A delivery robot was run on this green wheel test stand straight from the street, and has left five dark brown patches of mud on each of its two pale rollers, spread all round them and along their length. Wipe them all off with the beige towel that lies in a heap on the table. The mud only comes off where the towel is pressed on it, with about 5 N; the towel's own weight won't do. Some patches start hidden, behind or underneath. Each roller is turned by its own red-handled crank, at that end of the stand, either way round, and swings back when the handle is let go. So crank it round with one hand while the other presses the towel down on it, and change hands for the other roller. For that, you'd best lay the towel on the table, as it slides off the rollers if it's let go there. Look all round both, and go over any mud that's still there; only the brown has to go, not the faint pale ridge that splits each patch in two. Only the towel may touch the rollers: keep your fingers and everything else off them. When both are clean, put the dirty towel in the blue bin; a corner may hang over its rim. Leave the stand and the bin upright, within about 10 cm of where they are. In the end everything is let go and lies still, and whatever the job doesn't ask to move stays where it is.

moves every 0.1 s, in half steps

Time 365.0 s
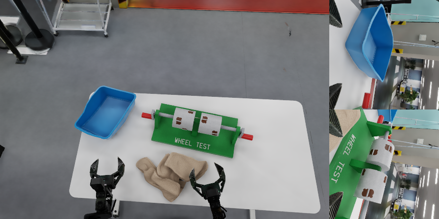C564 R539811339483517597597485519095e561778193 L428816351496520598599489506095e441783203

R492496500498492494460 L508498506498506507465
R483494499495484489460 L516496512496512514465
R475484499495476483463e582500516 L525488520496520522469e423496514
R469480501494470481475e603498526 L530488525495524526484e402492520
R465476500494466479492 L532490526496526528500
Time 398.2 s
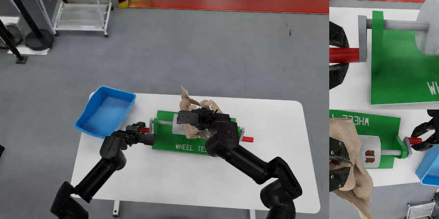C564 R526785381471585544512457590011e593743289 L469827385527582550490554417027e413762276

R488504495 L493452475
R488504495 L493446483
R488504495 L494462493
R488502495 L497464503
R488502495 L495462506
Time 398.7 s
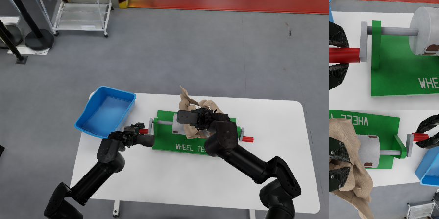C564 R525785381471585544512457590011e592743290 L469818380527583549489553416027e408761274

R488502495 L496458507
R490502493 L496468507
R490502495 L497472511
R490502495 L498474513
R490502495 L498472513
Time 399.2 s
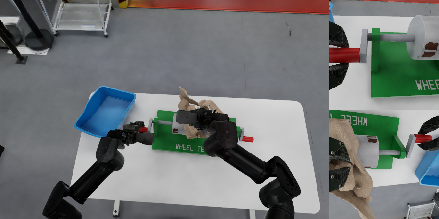C564 R524785381471585544512458590011e592743290 L469814380527583549489553416027e408760275

R490502495 L498472515
R490502495 L499470517
R493502496 L497470518
R493502496 L499474517
R493502496 L498480513
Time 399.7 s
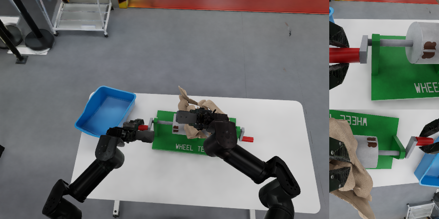C564 R524785381471585544512458590011e592743290 L469811381527583548489553416027e408759276

R494502495 L497486511
R494502495 L497486511
R495502497 L497486511
R495502497 L497488511
R495502497 L496488509
R497500497 L496488509
R497500497 L496488509
R497500497 L496488509
R497500497 L496490509
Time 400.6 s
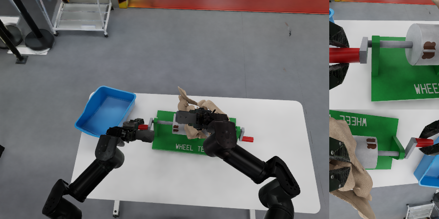C564 R523785381471585544511458590011e592744290 L469810382528583549489553416027e408758276

L496492507
L498494507
L497496505
L497496505
L497498505
L497498505
L497498503
L497498503
L497498503
L497498503
L497498503
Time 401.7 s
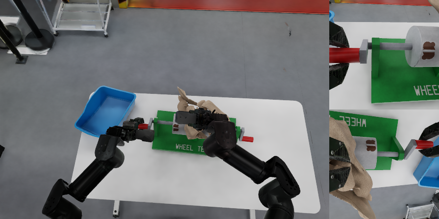C564 R523785380471585543511458590011e592744290 L469809383528582550489554416027e408758277

R501508502 L497482520
R499514502 L500464535
R499520502 L502460549
R501524502 L502470549
R502520501 L502482551
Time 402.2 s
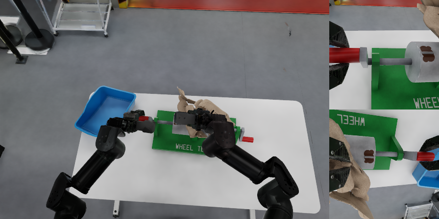C564 R522787381470585544511457590011e591745290 L470803391528582550489554416027e413755283

R504516499 L502492551
R506512498 L502504551
R506510500 L502514549
R506510500 L501528541
R506510500 L500536535
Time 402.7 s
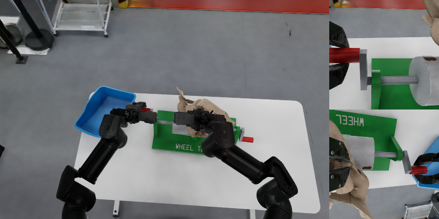C564 R521788381470585544511457590011e590745290 L472806403528582551489555417027e421751290

R506510500 L500548527
R506510500 L497556520
R506508500 L496560507
R507508502 L496564499
R507508502 L494566487
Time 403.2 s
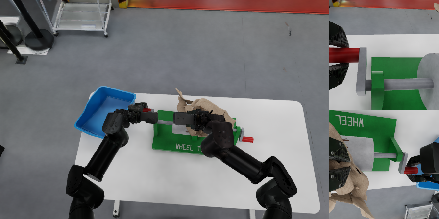C564 R521788381470585543511458590010e590745290 L472817408528581551489556418027e428751292

R505506503 L492566479
R505504503 L491562467
R504504501 L490562459
R502504501 L490550451
R502502501 L489542447
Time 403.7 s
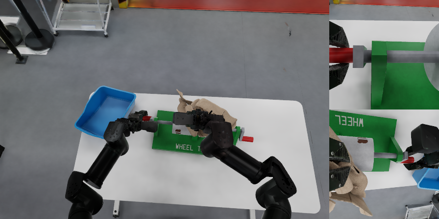C564 R520789381470585543511458590009e590745290 L471828401527581552490556418027e425757287

R501502502 L488528445
L488518443
L488504445
R504500505 L489494447
R501498504 L491480453
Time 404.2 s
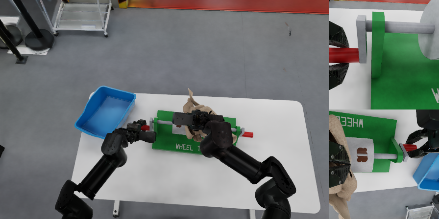C564 R520789381471585543511459590000e589745290 L470830390527582551490555417027e417762279

R499498504 L492470457
R497498503 L492458467
R497498503 L493450475
R497498503 L494444487
R497498503 L497438497
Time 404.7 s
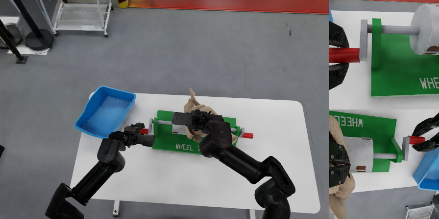C564 R520790381471585543511459590000e589745291 L469819381527583549490553416027e409761274

R497498503 L498436509
R497498503 L499434519
R497496503 L501438531
R497496503 L500442537
R497496503 L501460539
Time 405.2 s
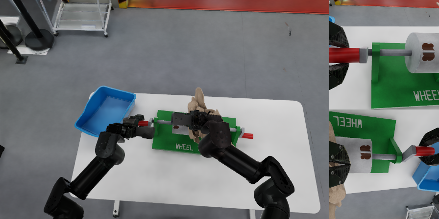C564 R519790381471586543511459590000e588746291 L469806386527582550489555417027e410757279

R499496504 L502472537
R499494504 L503478545
R497494505 L502484549
R497496503 L502496549
R499498502 L502506549
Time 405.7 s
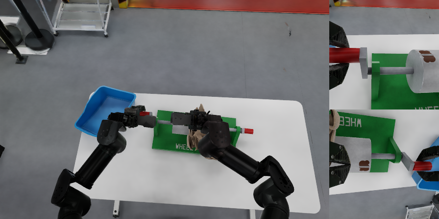C564 R519790381471585543511458590000e588746291 L471803397528582550489554417027e417753286

R498500501 L503520545
R496500501 L501530541
L499540532
R498500501 L499548525
L497534511
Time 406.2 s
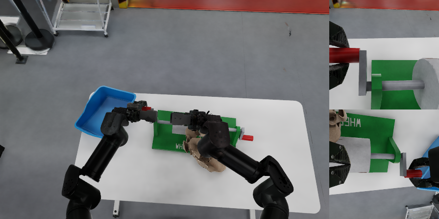C564 R518790381471585543511458590000e587746291 L472810407528581551489555417027e425751291

R499500502 L497534503
R498500501 L496538501
R498500501 L496540499
L495528497
L494526493
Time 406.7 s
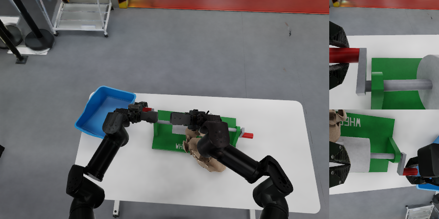C564 R518790382471585543511458590000e587746291 L472816408528581551490556417027e429751292

R498500501 L493526492
L495528491
L495528489
L495528489
L495528489
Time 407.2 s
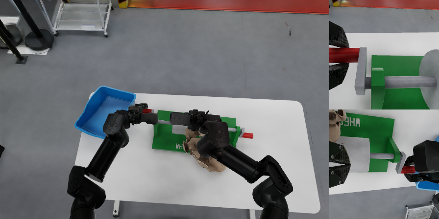C564 R518790382471585543511458590000e587746291 L472819408528581551490556418027e429752292

R498500501 L495526489
L493518492
L493514492
L494510493
L494510493e494494502
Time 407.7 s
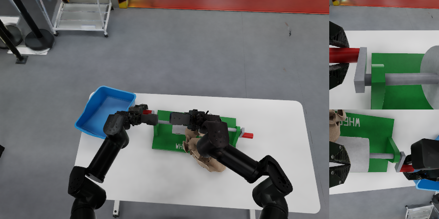C564 R517790382471585543511458590000e587746291 L472821407528581551490555417027e430752292

L496510493
L494508493
L494506495
L494508495
R499474496500504500540 L494508495
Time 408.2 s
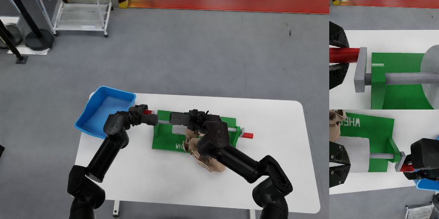C564 R518790382471585543511458590000e587746291 L472821407528581551490555417027e429751292

R500446494499506502540 L494508495
R497410488500506506540 L494506495
R502394485498508509540 L494506495
R521414473499510511533 L494506495
R539444464497514511523 L494508495
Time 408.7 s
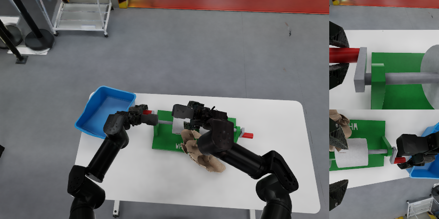C564 R520770377470585544522462590063e590738293 L472821407528581551490555417027e429751292

R546468458495514512511 L494508495
R545484454495512512500 L494506495
R550500450495512512500 L494506495
R554506449495512512500 L494506495
R532504468498508507500 L494508495
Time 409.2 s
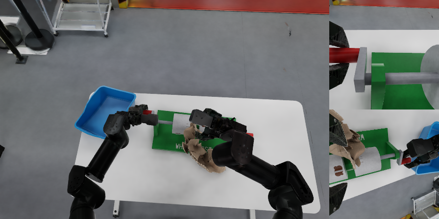C564 R532768366466583544536468588069e600742286 L472821407528581551490555417027e429751292

R532504468497508505500 L494508495
R537504462496510507500 L494506495
R543504463496510509500e526526461 L494506495
R532504468498506507500e519526465 L494506495
R523506479497504505500 L494508495
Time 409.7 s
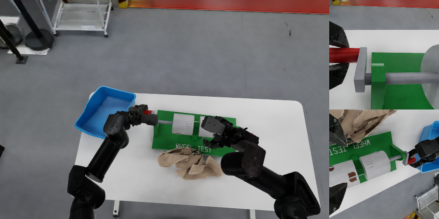C564 R540769358465582545544472586069e605746279 L472821407528581551490555417027e429751292

R518502484497504503500 L494506495
R518502484499506502500 L494506495
R516502485499504502500 L494506495
R515502485499502502500 L494506495
R513500488499502502500 L494508495
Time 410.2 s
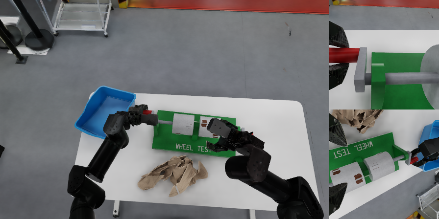C564 R544769355464582545547475584069e607748275 L472821407528581551490555417027e429751292

R513502488499502502500 L494508495
R513502488499504502500 L494506495
R511500488 L494506495
R502502493 L494506495
R499502496 L494506495
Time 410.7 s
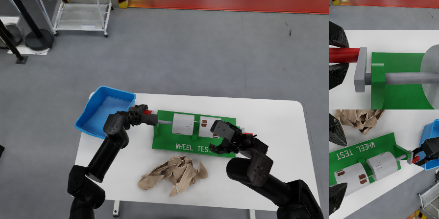C564 R546770353464582545549476583069e608750273 L472821407528581551490555417027e429751292

L494506495
L494506495
L494506495
L494508495
L494506495
L494506495
L494506495
R486512494495492497506 L494506495
R473526485492484494506 L494506495
R458540479489476491505 L494506495
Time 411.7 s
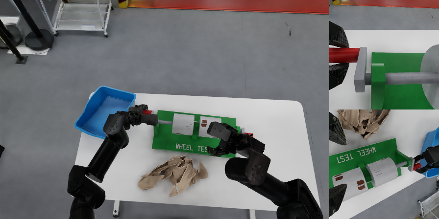C564 R544772351463584541544477587073e607750274 L472821407528581551490555417027e429751292

R451548475486472487500 L494506495
R466534483489480491500 L494506495
R466534483489480491500 L494506495
R458542479487474489500 L494508495
R465536481489480491500 L494508495
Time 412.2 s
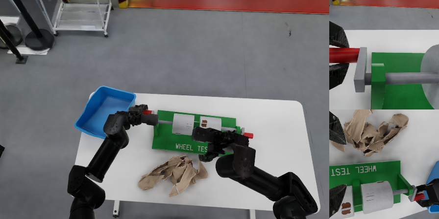C564 R532783345465591522520485597075e604748279 L472821407528581551490555417027e429751292

R466534483489482491500 L494506495
R457540479487476489500 L494506495
R465534481490480493500e486482523 L494506495
R473530485491482492500e490480522 L494506495
R478526490493482490500 L494506495
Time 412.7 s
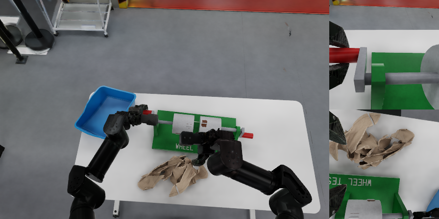C564 R524791341469595508502492600075e600745284 L472821407528581551490555417027e429751292

R473528487491484492500 L494508495
R478522488492488494500 L494506495
R487514491495492497500 L494506495
R488512495497494497500 L494506495
R490512495497494497500e496482514 L494506495
